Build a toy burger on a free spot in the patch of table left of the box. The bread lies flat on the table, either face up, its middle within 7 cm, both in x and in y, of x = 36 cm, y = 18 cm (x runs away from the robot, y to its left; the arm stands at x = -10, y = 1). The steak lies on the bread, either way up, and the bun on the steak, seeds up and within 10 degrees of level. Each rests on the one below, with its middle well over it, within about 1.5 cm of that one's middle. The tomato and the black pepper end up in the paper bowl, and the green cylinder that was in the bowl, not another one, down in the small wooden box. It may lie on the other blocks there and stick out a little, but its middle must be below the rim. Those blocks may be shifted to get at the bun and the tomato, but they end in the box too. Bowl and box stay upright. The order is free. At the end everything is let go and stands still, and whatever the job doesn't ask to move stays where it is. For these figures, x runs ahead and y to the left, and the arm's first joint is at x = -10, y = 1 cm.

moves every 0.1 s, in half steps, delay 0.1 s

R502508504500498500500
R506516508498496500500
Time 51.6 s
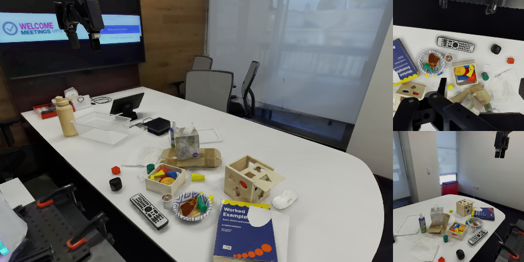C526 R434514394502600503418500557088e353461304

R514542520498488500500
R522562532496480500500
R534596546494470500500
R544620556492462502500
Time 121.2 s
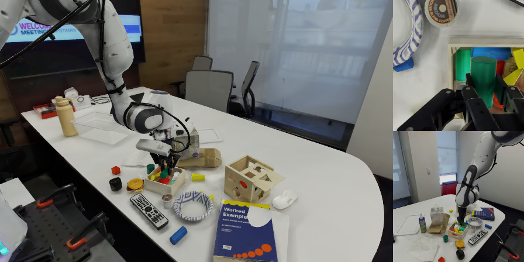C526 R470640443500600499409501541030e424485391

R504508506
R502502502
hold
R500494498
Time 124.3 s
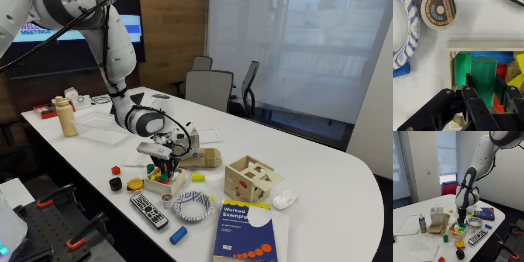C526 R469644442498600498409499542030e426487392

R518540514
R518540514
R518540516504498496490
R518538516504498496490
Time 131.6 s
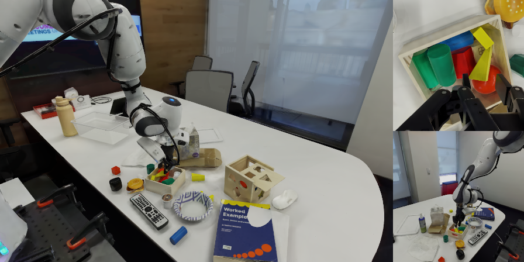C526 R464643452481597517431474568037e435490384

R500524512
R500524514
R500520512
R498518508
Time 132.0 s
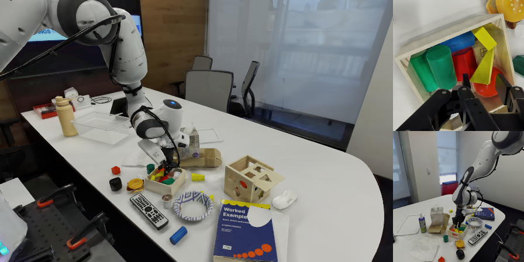C526 R464646452480596517432474568037e436492385

R498514504
R496512502
R498510502
R498508502504496496500
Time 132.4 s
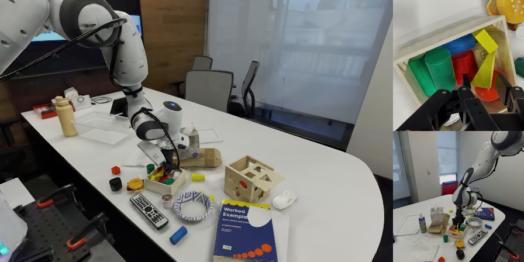C526 R463648452479596516432474568037e437493385

R500506504504496496500
R500506504504496496500
R500506504504496496500
R500506504504496496500
R500504502504496496500
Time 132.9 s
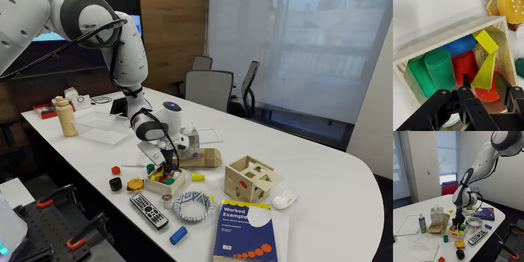C526 R463648452480596517432474568037e437494385

hold
hold
hold
R500498496
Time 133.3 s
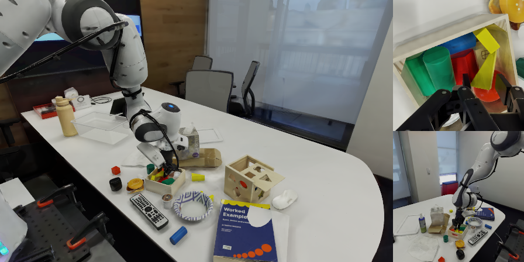C526 R463649453481597518430474567037e437494386

R500496498
R500496498
hold
hold
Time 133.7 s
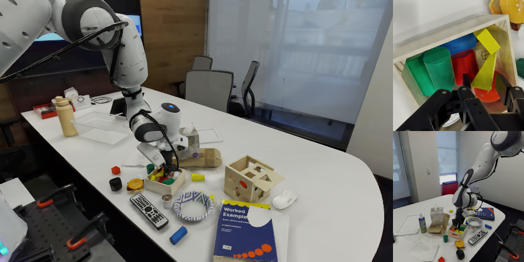C526 R463649453481596518430474566037e437494385

hold
hold
hold
R498498500500500500463
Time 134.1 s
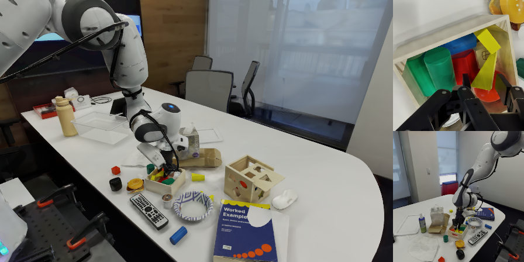C526 R463649453481596518430474566037e437494385

R500498498500500500463
R500498498500500500466
R500498498500500500473
R500498498500500500473
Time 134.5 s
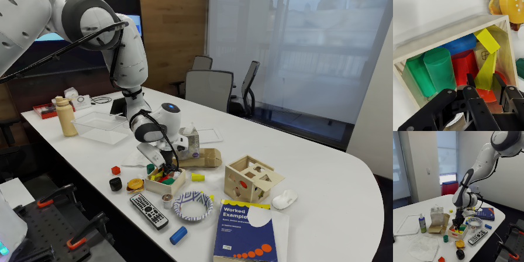C526 R463649453481596518430473566028e437494385

R500498500500500500473
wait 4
R500492498
R498482498
R498462496
R496444494
R496436494498498502490
R494432492494498502490
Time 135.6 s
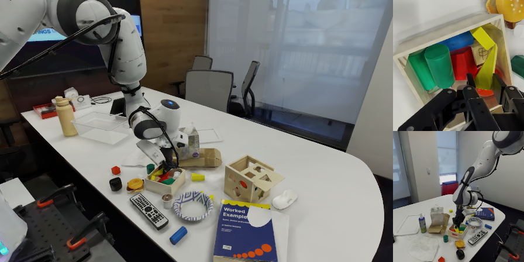C526 R464643453482597519429474566028e435490384

R498450488470478502490
R504468486448460500490
R516488488430448496490
R526502502422442492490
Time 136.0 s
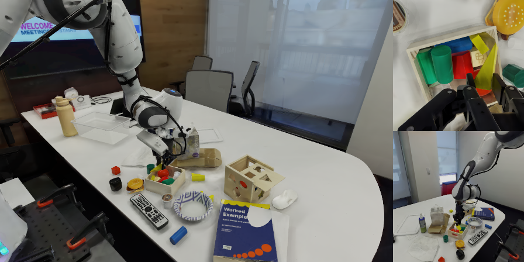C526 R463637449478598504421480558027e431486385

R530524512438458490490
R534548514456474490490
R534570510474490490490
R534576502482498492490
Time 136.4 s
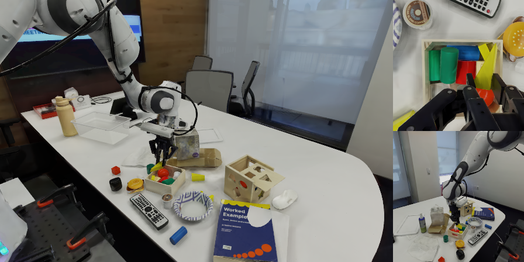C526 R463637451483595474409495541027e424492396

R530564498488502492490
R524550500490502492490
R518534504492502492490
R514528502492502492490
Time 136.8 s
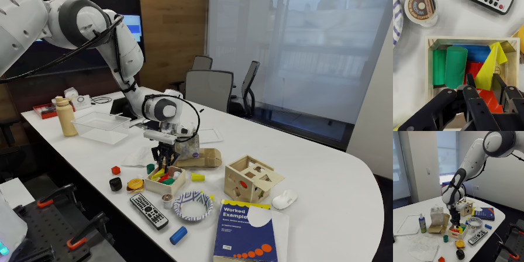C526 R464644450483594472409496541027e425498398

R510528500492502494490
R510528500492502494490
R510528500492502494490
R510528500492502494490
R510528500492502494490
R508526500492502494490
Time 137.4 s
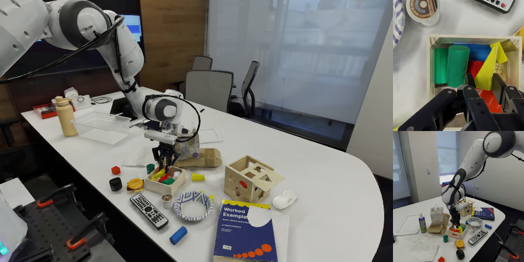C526 R465644450484594471409497540027e426498399

R504524500492502494490
R502524500494502494490
R500524500494502496490
R498524500494502496490
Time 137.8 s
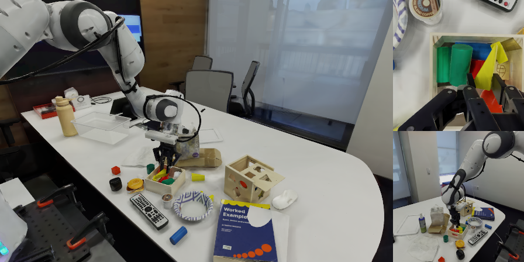C526 R466644450484594471409497540027e426499399

R498514500494502496490
R498504500494502496490
R500494500494492496490
R500486500494484496490
R502492500494470496490
R504496500494458496490
R504506500496466498490
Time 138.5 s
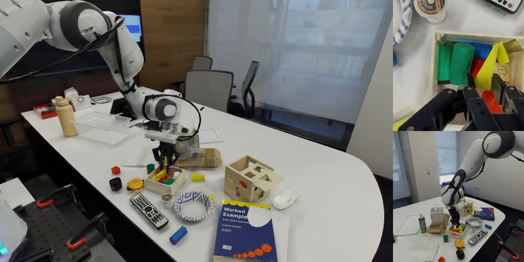C526 R466644450488594469406499533027e425499399

R504514498496478498490
R504520498498488498490
R504522496498492498490
R504518500500494498490
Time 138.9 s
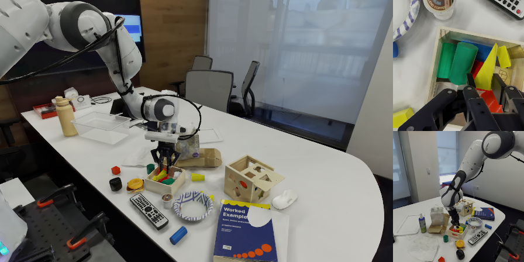C526 R466645449491594466403499524027e424499400

R504518500
R504518502
R504516502
R504516502
R504516502
R504516502
R504516504
R504506504
R504496504
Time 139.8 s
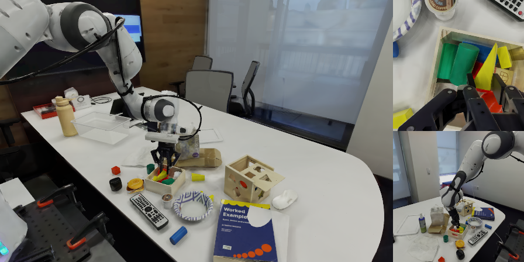C526 R466645449491594466403499523027e424500400

R506492502
R508488498
R512492498510498496490
R514496498518498494490
R510500496526498492490
R506498492532498492490
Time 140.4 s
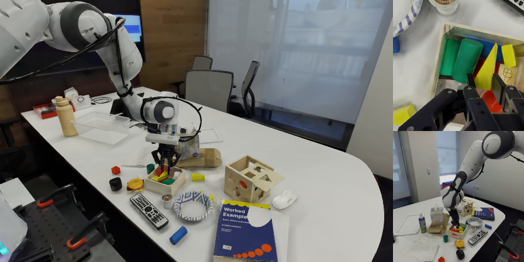C526 R468648450494596472402500522027e425499399

R500494490524498496490
R494490490514498498490
R490484494508500500490
R492484498
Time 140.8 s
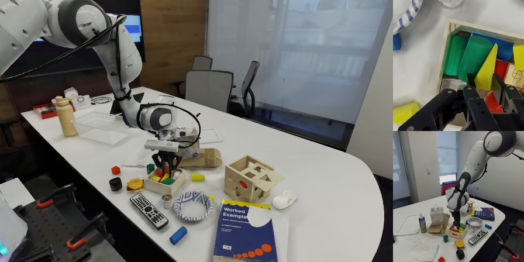C526 R469649449497598481402501521027e426497397

R492484500
R494484500
R494484502
R496482502
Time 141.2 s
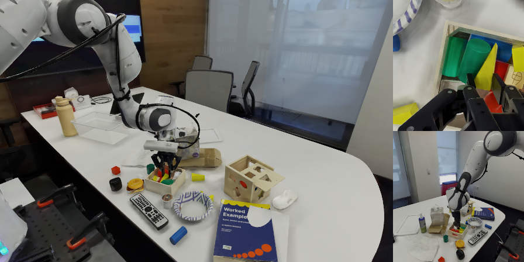C526 R468649449497598482402501521027e426496397

R496484502
R498486500
R498492500
hold
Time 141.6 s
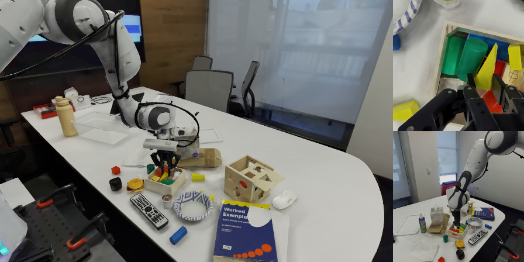C526 R468647449497598482402501521027e426495397

hold
hold
R500504502
R500504502
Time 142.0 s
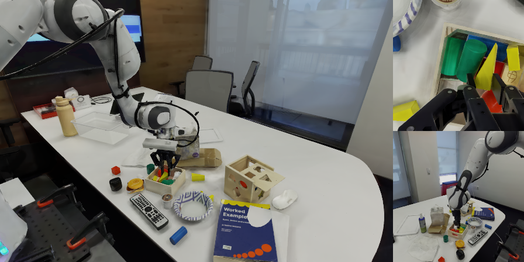C526 R468647448496598483402500521027e426494396

R502502502
hold
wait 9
R502502502500500500514
R502502502500500500510
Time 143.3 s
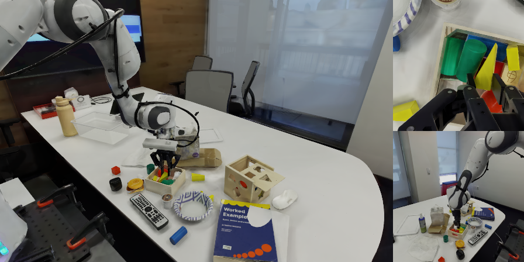C526 R468647449496598483402500521027e426494396

R502502502500500500510
hold
hold
hold
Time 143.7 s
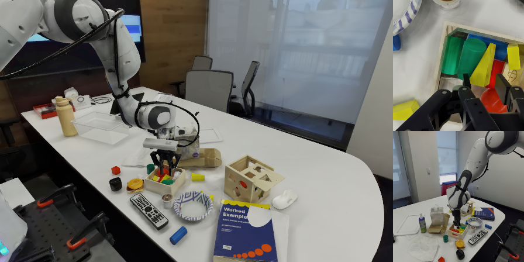C526 R468647449496598483402500521037e426494396

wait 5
R498490498
R496482494
R492468494
R490454492
R486458504506474502500
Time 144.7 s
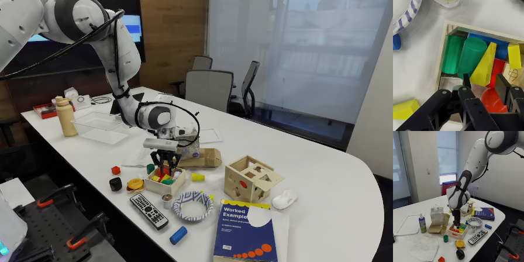C526 R468647449497599483402500521037e426494396

R480468514512450502500
R474480526518424504519
R474492534524408502519
R476496530522416502516
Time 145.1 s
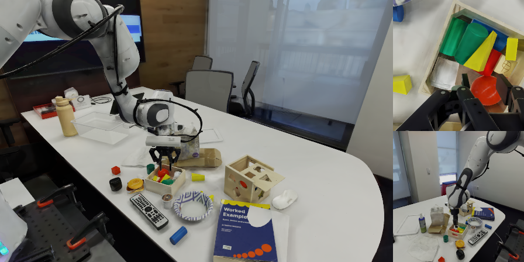C526 R466644455499600491400498491049e427492394

R480496524520426500506
R488496512512452500500
R490496504506472498500
R492498498504486498500
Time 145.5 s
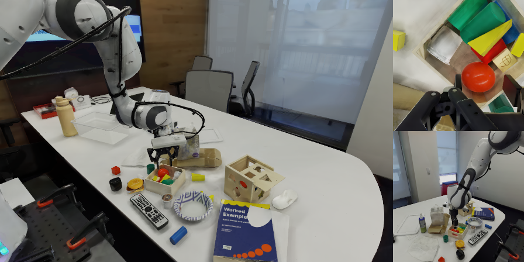C526 R465644458499600499407498463055e430492391

R492498496502492498500
R490498494502494498500
R492498494
R492498494
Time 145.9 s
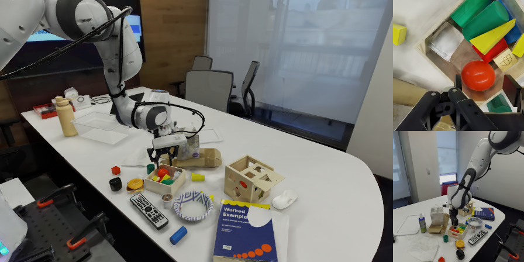C526 R464644459499600500408499460055e430492391

R496496494
R498496496
R500494498
R500492498
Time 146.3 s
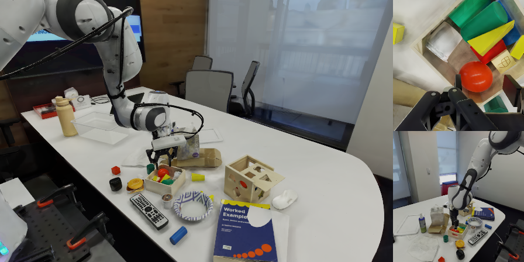C526 R464644458499600500409500459055e431492391

R500492498
R500494498
hold
hold
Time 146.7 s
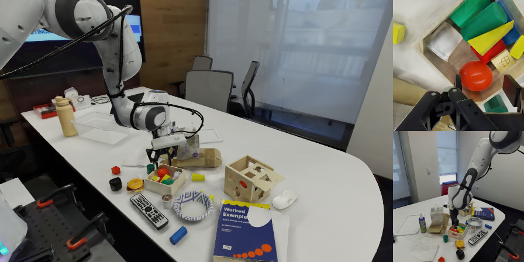C526 R464643458500600500409500459055e430491390

hold
hold
hold
hold
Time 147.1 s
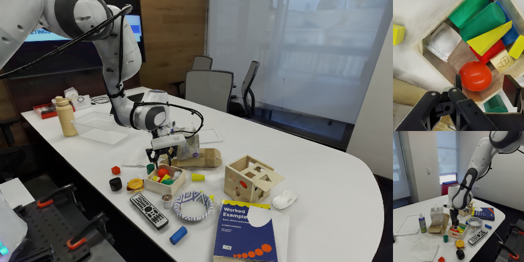C526 R464643458500600500408500460055e430491390

R502508502
R502514502
R504518502
R504524504
R504528504
R506532506
R508536508
R510536512
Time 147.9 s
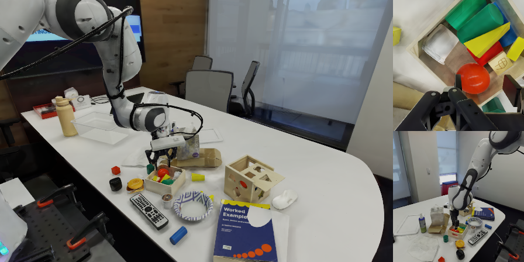C526 R463645457499600499408499460055e431492391

R514538514
R516538516
R516538516
R516540516
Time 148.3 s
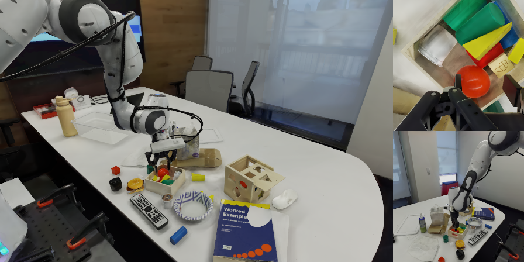C526 R462648457499600499408498460055e431494391

R516540514
R516540514
R516536514
R514532512
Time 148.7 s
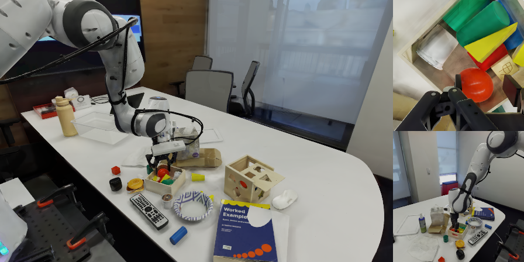C526 R463651457498600499408498460055e432497392

R510528508
R510524506
R508522506
R510520506
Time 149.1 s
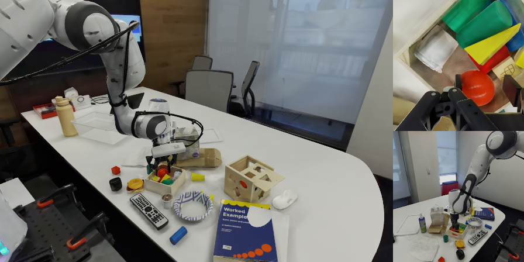C526 R463652457498600500408498460055e433498392

R508520506
R510518506
R510518506
R510518506
R510518506
R508516506
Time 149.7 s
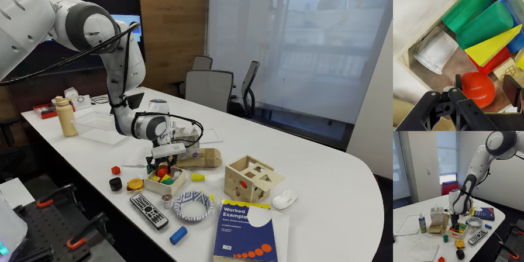C526 R463653457499600500408499460055e433499393

R506512508
R504506508
R502502506
hold
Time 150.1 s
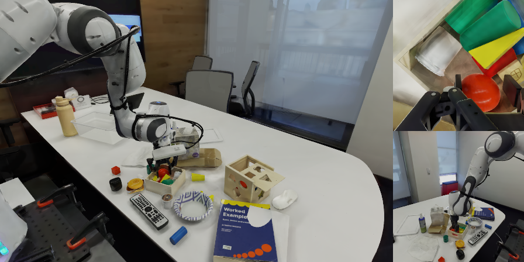C526 R464655458500600500408500460055e433500394

hold
hold
hold
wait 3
R498498498498500500460
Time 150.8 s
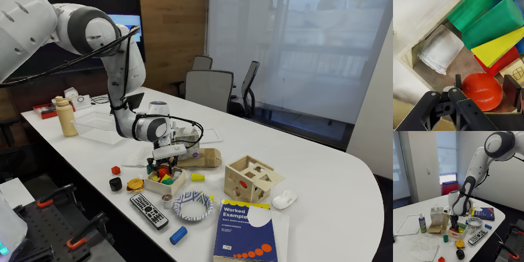C526 R464655458500600500408500460055e432500394

R498498498498500500460
R498498498498500500460
R498500496498500500460
R498500496498500500460
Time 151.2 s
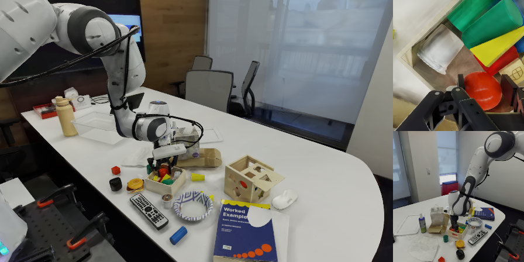C526 R464655458500600500408500460049e432500394

R498500496498500500460
R498500496
R498500496
R498500496
R498500496
R496492492
R496482488
R494462484
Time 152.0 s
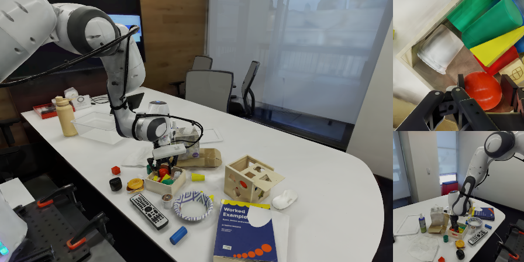C526 R464655458500600500408500460049e432499394

R492442480
R494422482
R494408486
R496402490
